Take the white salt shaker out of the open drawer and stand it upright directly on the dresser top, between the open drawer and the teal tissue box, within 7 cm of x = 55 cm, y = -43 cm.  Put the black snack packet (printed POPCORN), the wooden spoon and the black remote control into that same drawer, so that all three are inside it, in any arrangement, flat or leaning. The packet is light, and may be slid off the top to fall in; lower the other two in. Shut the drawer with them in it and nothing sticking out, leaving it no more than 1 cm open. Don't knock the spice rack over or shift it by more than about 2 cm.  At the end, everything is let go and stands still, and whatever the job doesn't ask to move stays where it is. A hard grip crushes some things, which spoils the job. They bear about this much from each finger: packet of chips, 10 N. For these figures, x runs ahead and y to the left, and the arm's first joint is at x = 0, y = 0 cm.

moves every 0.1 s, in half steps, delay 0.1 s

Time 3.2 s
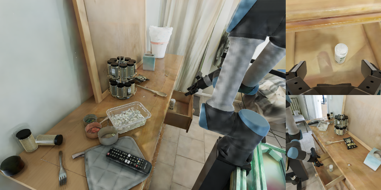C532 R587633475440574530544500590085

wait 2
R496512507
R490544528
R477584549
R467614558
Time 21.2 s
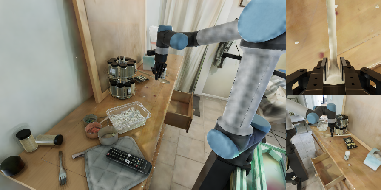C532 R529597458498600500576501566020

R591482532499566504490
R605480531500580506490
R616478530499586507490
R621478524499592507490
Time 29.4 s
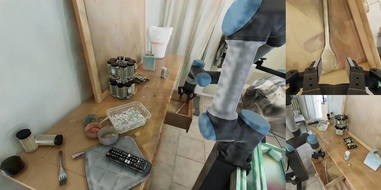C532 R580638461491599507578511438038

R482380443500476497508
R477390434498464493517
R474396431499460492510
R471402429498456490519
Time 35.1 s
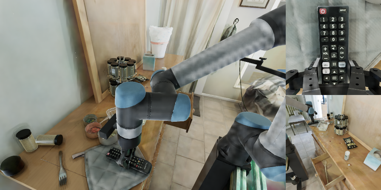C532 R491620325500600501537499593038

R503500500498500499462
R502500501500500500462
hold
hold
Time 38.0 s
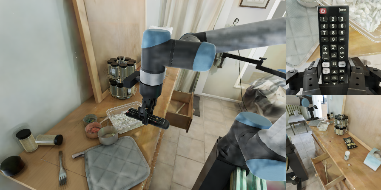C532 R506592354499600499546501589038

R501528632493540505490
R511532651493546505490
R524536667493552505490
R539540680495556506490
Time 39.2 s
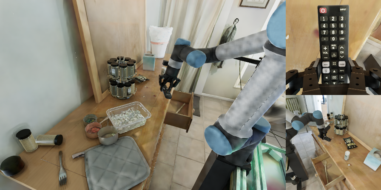C532 R541610441481598499598519508038

R647532598499556510490
R640528582501550508490
R629526564499544507490
R613522549500538506490
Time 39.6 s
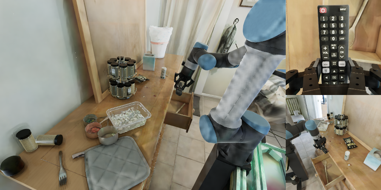C532 R571616460476597508593525472038

R594518535500532506490
R569514521502524504490
R542508512500514503490
R517504504499506502490
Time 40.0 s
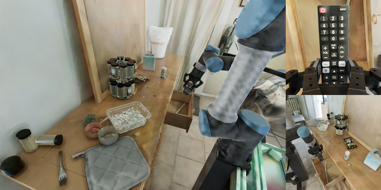C532 R585618465476596512586527457038

R504502501
hold
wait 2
R499506507
R499524526
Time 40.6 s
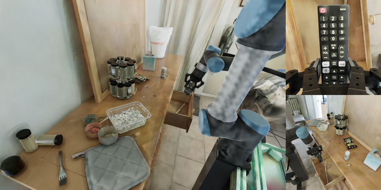C532 R585619465475596512586527457038

R500550550
R499578570
R497604581
R493626583
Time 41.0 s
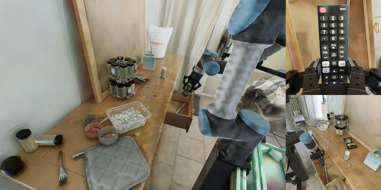C532 R585631475475596512586527457038

R490642578
R486650566
R486646554
R486634538
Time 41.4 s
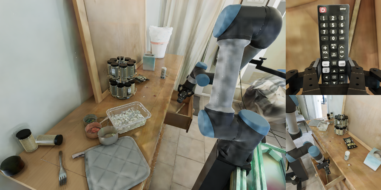C532 R583658488475596512586528457038

R489606522
R491570511
R496530505
R497508503
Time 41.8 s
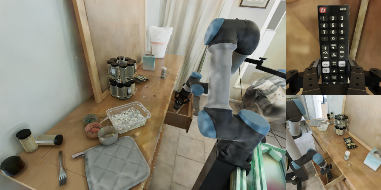C532 R582672491475596512586528457038

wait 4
R495506503
R491510508
R485516511
R484518513
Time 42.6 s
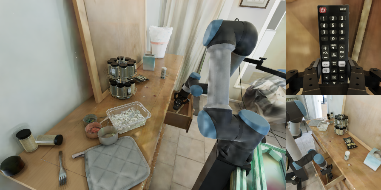C532 R580674492475596512586527457038

R483520511
R483520511
R483520511
R483520511
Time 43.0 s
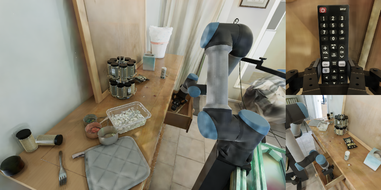C532 R577677494475596512586527457038

R485518511
R485516511
R492510506500500500522
R496504502500500500522
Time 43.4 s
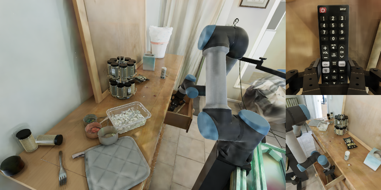C532 R575680496475596512586527457038

R500500500500500500522
R500500500500500500515
hold
hold
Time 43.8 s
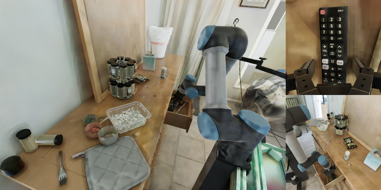C532 R575680496475596512586527457060

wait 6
R505490497
R512478495
R529446490
R543422486503498500500
R548396483503492500500
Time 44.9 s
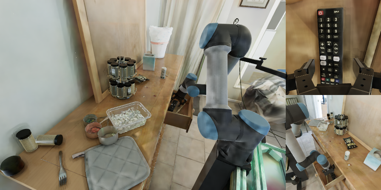C532 R579673494475596512586527457060

R548386483506486500500
R540374484506478500500
R534372484508472499500
R527370486508468499500
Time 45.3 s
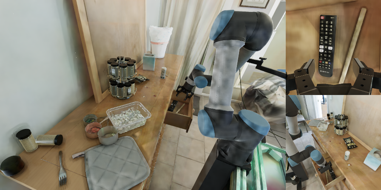C532 R586654491475596512590528466060

R527372486511466499500
R521370484511464499500
R516370484511464499500
R494370485513462500505
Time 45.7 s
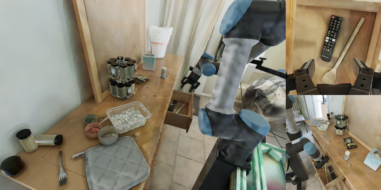C532 R590632488473596511595528488060

R478374486514460502505
R449382483516458500511
R433390483516458500506
R419396481516458500512
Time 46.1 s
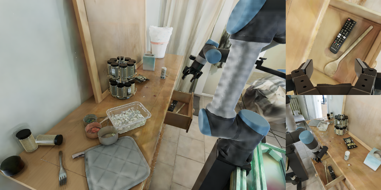C532 R583608484470595512594528518071

R417396480514458502507
R419404481514460502512
R425410484514464502506
R447436489512474502507
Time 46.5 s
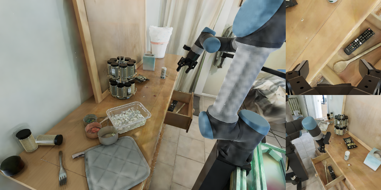C532 R569592481466593512586526543084

R462452492507482501500
R484478497503492500500
R491486498
R500494500
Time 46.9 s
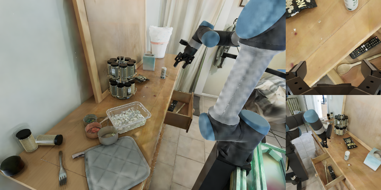C532 R564587480465593511583525550085

R497494500
R499494502
R499496502
R500496500
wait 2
